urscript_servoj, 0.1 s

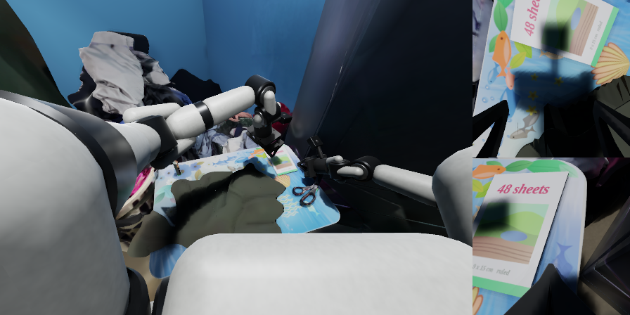R joints -16 68 -38 -113 61 18 0, 512 -209 14, 62 42 -66, 45 -88 -14, 0. L joints -53 11 -52 -88 55 81 1, 509 -52 111, 14 -21 -97, -84 -55 0, 80. Torso joints 360. Base. Camera 63 59 539, 68 -1 -73, 0 -100 1
servoj([-0.2742, 1.1945, -0.6717, -1.9792, 1.0661, 0.3147, -0.0082]) # right
rq_move(255) # right
servoj([-0.9239, 0.1928, -0.9107, -1.5414, 0.9536, 1.4185, 0.0175]) # left
rq_move(29) # left
set_torso([0.360])
set_base([0.000, 0.000, 0.0000])

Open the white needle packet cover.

servoj([-0.2731, 1.1891, -0.6713, -1.9746, 1.0628, 0.3147, -0.0092]) # right
servoj([-0.9762, 0.2000, -1.0576, -1.5012, 0.7674, 1.2340, -0.2503]) # left
rq_move(27) # left
set_base([0.000, 0.000, 0.0004])
